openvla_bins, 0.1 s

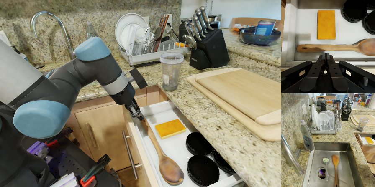R -2 84 517, 43 68 59, 31 50 -81, 1. Camera 509, -6 -84 -54

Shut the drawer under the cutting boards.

124 129 127 126 125 133 1
